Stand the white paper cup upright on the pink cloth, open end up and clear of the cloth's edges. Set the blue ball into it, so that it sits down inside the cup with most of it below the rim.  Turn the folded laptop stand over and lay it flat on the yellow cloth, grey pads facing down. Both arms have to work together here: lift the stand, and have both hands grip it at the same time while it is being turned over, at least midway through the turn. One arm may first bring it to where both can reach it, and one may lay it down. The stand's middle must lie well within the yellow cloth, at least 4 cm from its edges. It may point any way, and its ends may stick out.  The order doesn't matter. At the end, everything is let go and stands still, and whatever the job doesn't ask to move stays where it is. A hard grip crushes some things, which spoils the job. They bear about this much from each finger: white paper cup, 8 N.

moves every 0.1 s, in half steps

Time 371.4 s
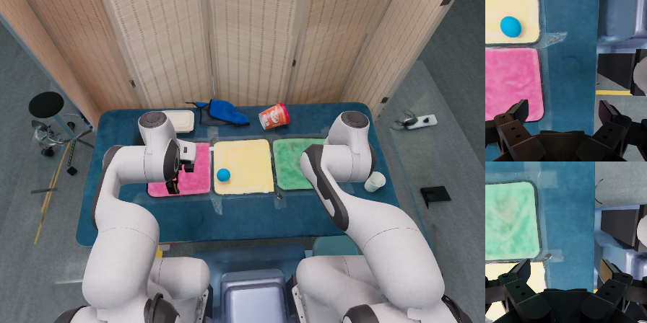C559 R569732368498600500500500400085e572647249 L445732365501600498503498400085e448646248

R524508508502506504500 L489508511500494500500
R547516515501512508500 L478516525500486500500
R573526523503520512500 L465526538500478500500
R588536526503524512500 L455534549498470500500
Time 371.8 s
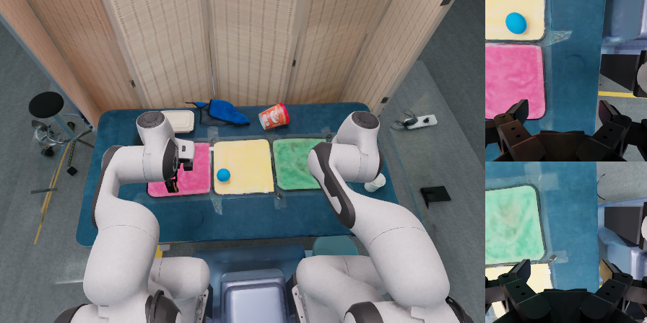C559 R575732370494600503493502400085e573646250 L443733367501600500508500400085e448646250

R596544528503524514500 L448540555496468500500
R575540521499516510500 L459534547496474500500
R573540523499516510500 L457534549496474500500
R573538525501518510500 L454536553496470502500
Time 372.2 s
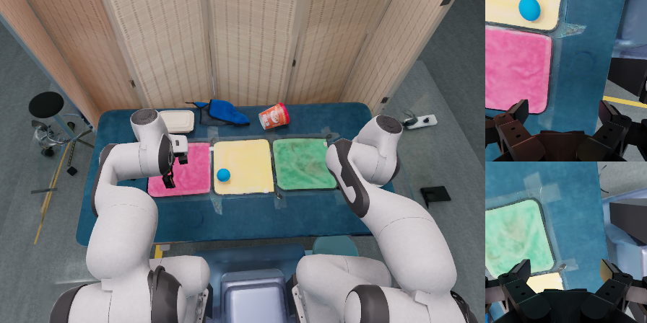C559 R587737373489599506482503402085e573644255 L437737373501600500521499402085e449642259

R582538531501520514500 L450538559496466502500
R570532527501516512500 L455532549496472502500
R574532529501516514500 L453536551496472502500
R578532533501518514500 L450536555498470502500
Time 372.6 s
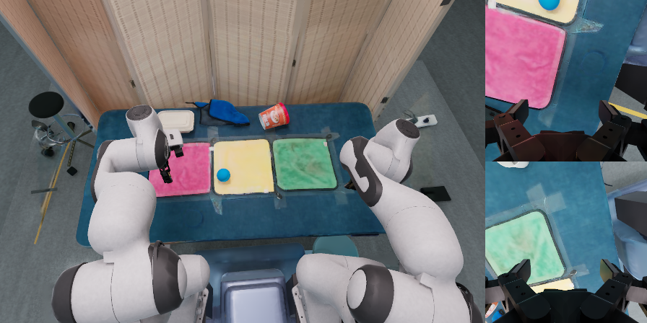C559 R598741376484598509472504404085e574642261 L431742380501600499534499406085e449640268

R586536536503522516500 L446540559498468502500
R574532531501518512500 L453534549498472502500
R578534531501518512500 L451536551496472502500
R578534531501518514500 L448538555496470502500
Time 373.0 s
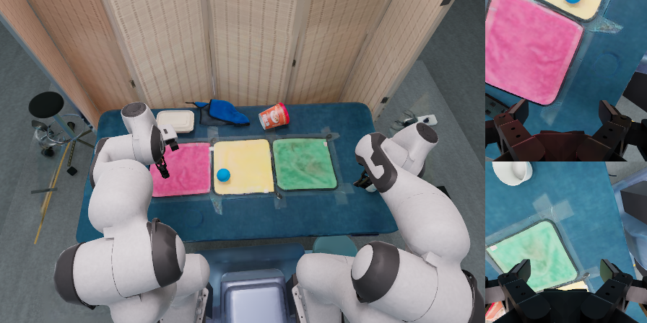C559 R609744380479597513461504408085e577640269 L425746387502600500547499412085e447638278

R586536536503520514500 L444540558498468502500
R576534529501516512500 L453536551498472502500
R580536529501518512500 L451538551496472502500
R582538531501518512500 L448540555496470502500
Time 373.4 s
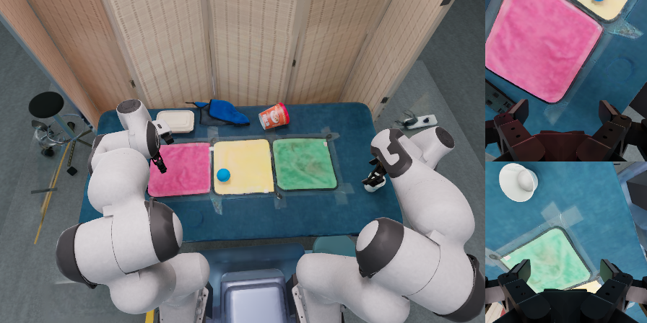C559 R619748383474595518452503413085e580639278 L419750393502600500558499419085e445638288

R590538534503520512500 L444542560498466502500
R576534529501516510500 L453536551498472502500
R568532527499514508500 L448540555498470502500
R562530526499512508500 L444544560498466502500
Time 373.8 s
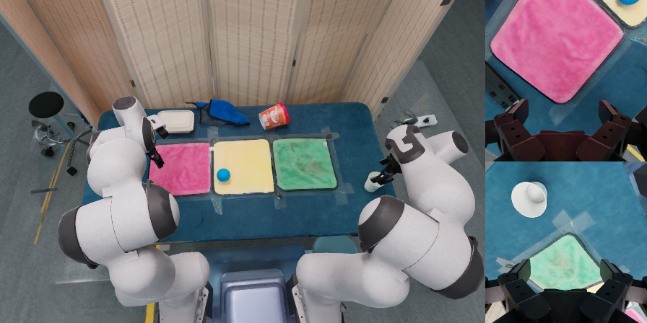C559 R630751387471593522443501418085e583639288 L413754400501600500570499428085e442640298

R555528524501512508500 L444544562498466502500
R541522515500506506500 L437548568498464502500
R526518508 L435552572498462502500
R512512505 L439550568498462502500
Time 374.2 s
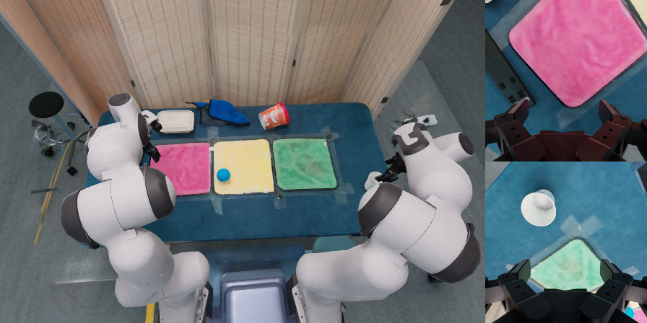C559 R635754389471593523439501421085e584640294 L405760409501600500581499441085e438643308

R504506504 L437552570498462500500
R502504502 L437552572498460500500
R502504502 L441548570500462500500
R504506500 L441550572500460500500
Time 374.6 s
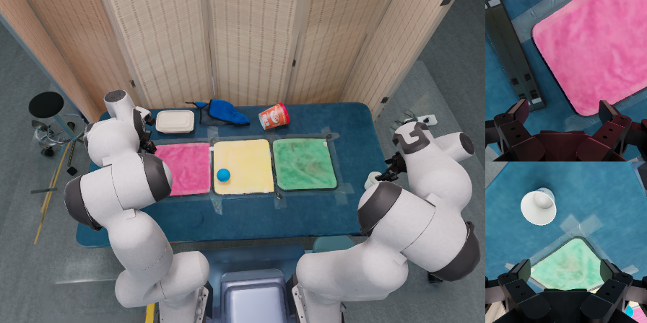C559 R635753389469592523440500420085e584640295 L396766417500600499590500457085e434648319

R504506500 L441552574500460498500
R504506500 L445550571500462498500
L447548567500464498500
L452542559500468498500
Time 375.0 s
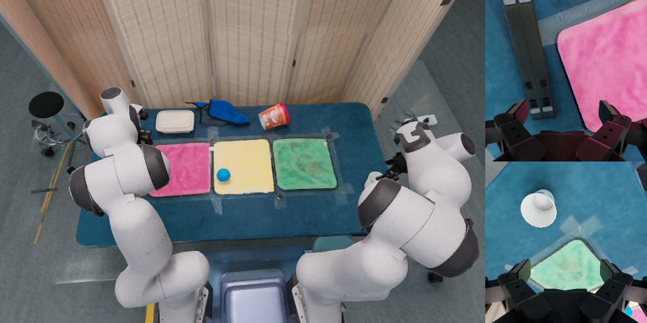C559 R636754389469592523440500420085e584640297 L389771425499600500596501471085e431653328

R498498502 L461536552500472498500
R496496502 L467530544500476498500
R498498500 L474526536498478498500
R498498500 L480522529498482498500
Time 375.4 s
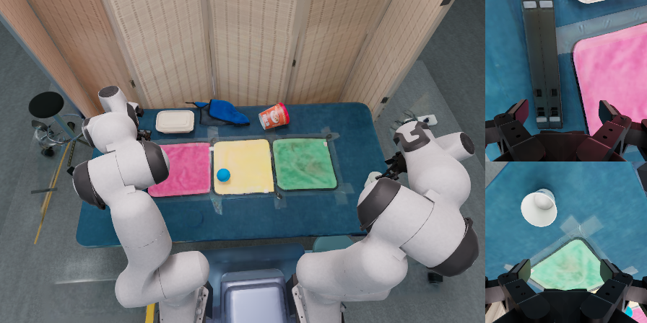C559 R636754389469592523440500420085e584640297 L383775432499600501599501483085e429659335

L482518523498484496500
L485516519498486496500
L487516517498486496500
L487516515498486496500
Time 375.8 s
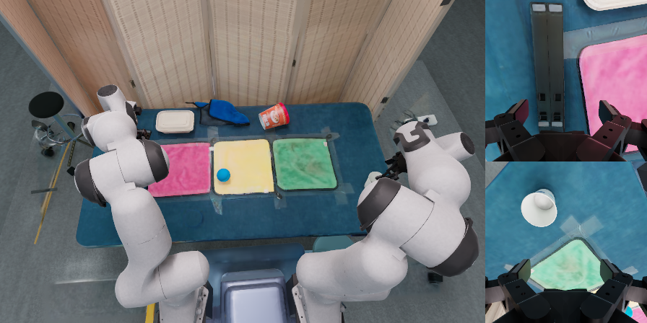C559 R636754389469592523440500420085e584640297 L381776435499600501599501488085e428661337

L487516515498488496500
L491514511496490498500
L493512508496492498500
L498510504496494498500
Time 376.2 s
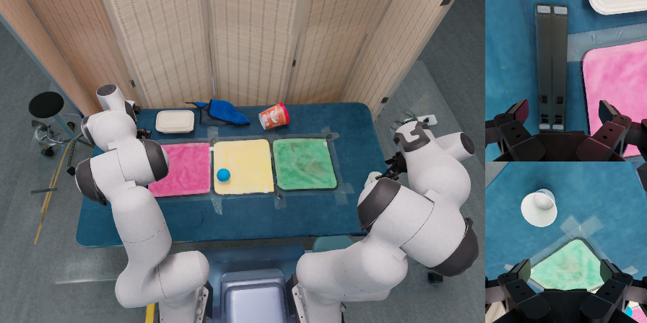C559 R636754389469592523440500420085e584640297 L380777436499600501600501490085e427663338

L498510502498494498500
L498508502498494498500
L498508502498494498500
L500508502
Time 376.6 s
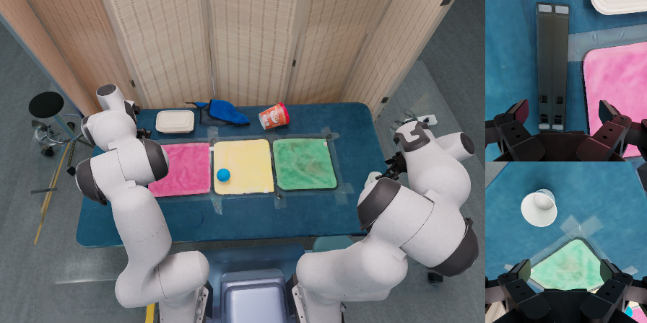C559 R636754389469592523440500420085e584640297 L380778436499600500600501492085e427663339

L500506502
L502504502
hold
hold
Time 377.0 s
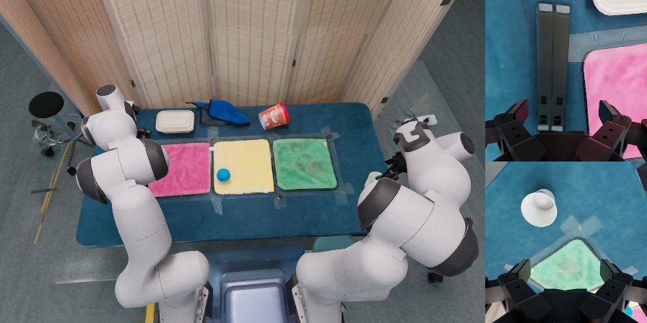C559 R636754389469592523440500420085e584640297 L380779436500600500600500493085e427664340

hold
hold
hold
hold
hold
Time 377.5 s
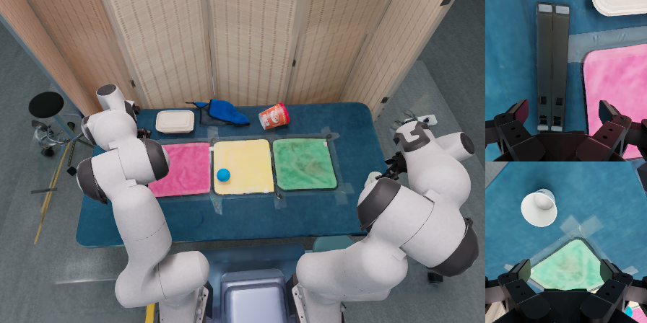C559 R636754389469592523440500420085e584640297 L380778436500600500600500493085e427664340

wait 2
R514514499506498506500
R528532498509496513500
R550554495513490519500
R575578493511488521500
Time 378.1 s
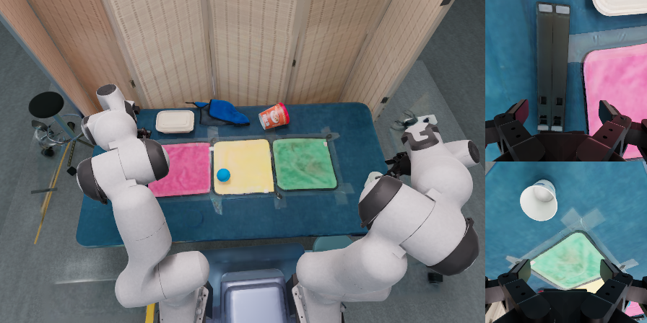C559 R637755389461587530441501420085e586641300 L380778436500600500600500493085e427664340

R584588498507486518500
R592596504507484518500
R592600510507482518500
R589598512509482521500
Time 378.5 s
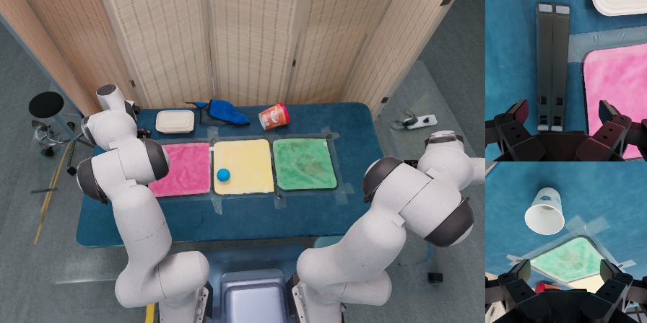C559 R646764387449579534444500417085e593647315 L380778436500600500600500493085e427664340

R587596512509482519500
R579590513507484518500
R569580513507484514500
R557570512505486512500
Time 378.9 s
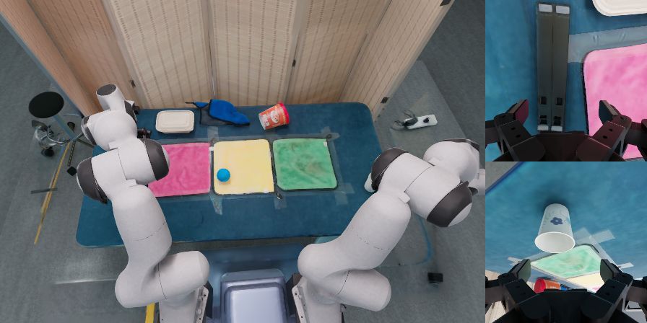C559 R656774388440571536448500414085e604658327 L380778436500600500600500493085e427664340

R543556511503488508500
R537548510503488508500
R532540508504490506500
R530538506504490504500
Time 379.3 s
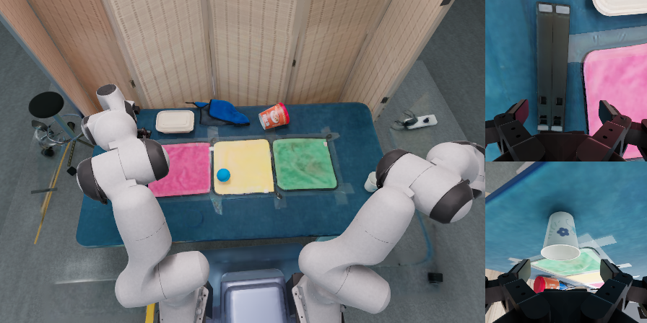C559 R660778388436567536451499413085e610664331 L380778436500600500600500493085e427664340

R528538504504492504500
R526540502502492504500
R524542502502492504500
R524542502502490504500
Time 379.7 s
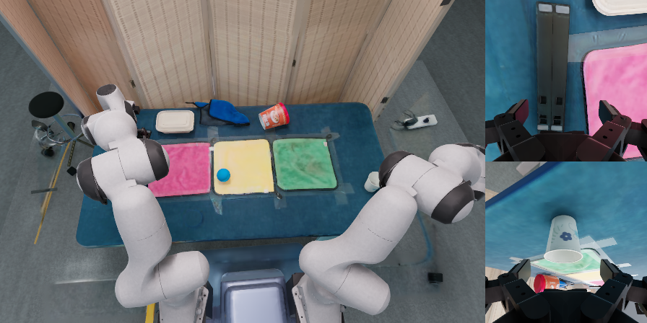C559 R662780388433565537452500413085e614667332 L380778436500600500600500493085e427664340

R520538503502492504500
R516534503500492502500
R512532503500494500500
R510528503500494500500
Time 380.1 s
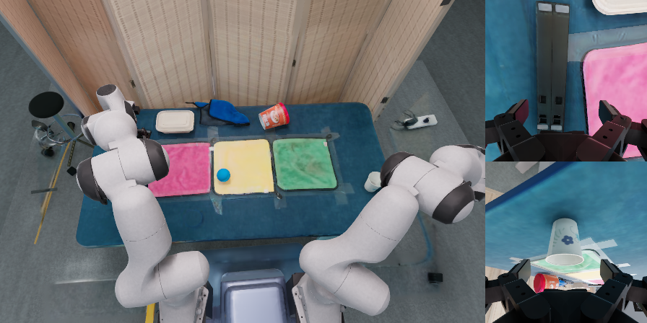C559 R663781389432564537452500412085e616669333 L380778436500600500600500493085e427663339

R508526503500494500500
R508526501500494500500
R508526501
R506520498
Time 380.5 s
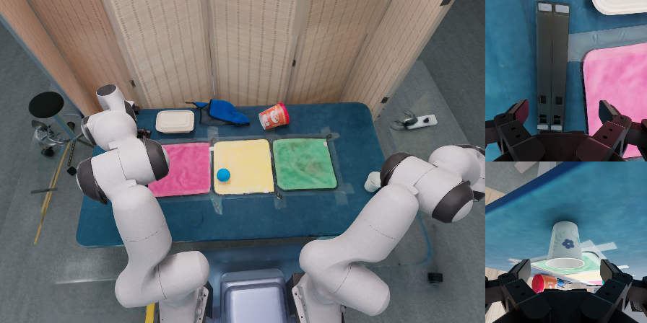C559 R664783389432564536454500411085e617671334 L380778436500600500600500493085e427663339

R504512500
hold
R502494500
R500490500
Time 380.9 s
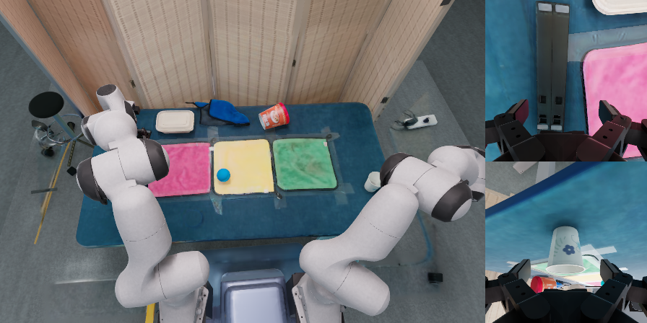C559 R664785389431564535455500411085e618674335 L380778436500600500600500493085e427663339

R500492498
R498494496
R496494496
R496494498
R496494498
R496494498
R496494498
R496494498
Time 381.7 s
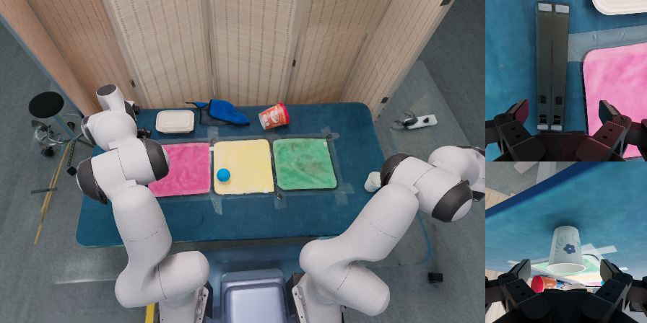C559 R665785389431564535455500411085e618674335 L380778436500600500600500493085e427663339

R494496498
R494498498
R496500498
hold
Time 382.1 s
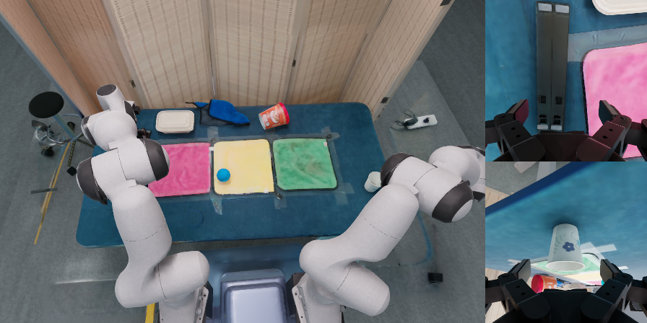C559 R664784389431563535454500411085e617673334 L380778436500600500600500493085e427663339

hold
hold
hold
R483520511
R467536518
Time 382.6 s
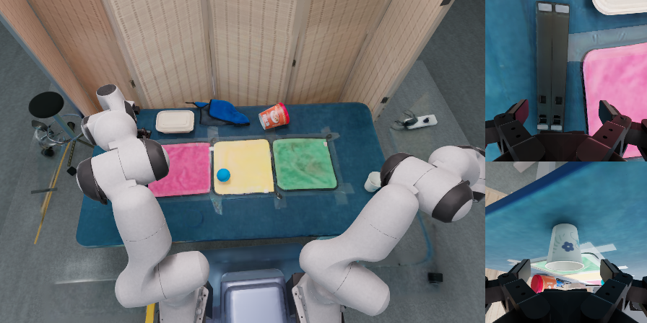C559 R663784389431563535455500411085e617673335 L380778436500600500600500493085e427663339

R450554529
R444562534
R450556531
R460550525
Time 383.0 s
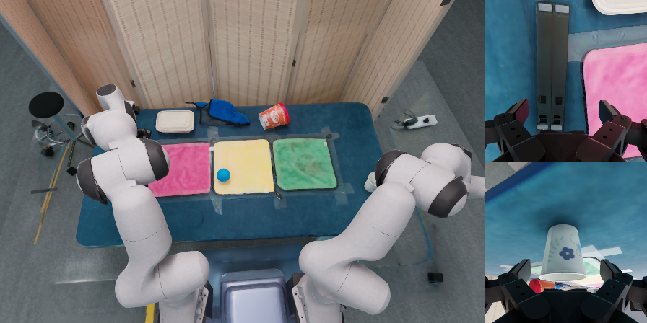C559 R655791393431564534455498411085e615673337 L380778436500600500600500493085e427663339

R473544520
R483538517
R487536515
R495530514
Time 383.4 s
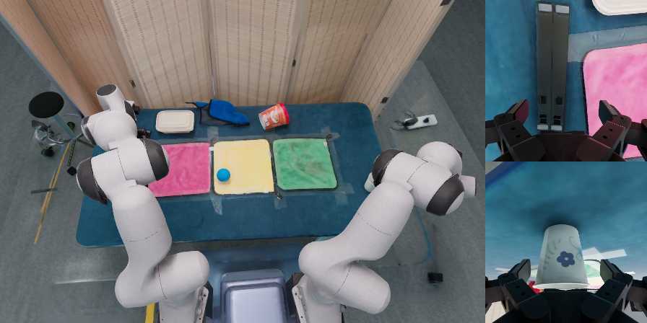C559 R650794394431564534454498411085e613673338 L380778436500600500600500493085e427663339

R495530514
R497530514
R497530514
R495532514
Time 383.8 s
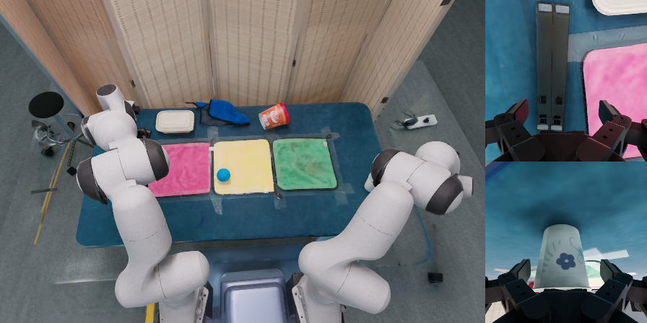C559 R649795395431564534454498411085e613673339 L380778436500600500600500493085e427663339

R493534514
R495534514
R499532512504498498482
R503528510504498498482
